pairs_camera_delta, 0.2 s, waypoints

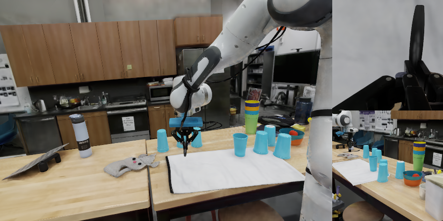R 94 178 785, 8 96 26, -99 4 16, 11. Camera 494, -9 -97 -25

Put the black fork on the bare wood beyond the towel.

position x=+31 y=-55 z=+31 rotation rx=-1.1 ry=-1.2 rz=-0.8 grip=-11
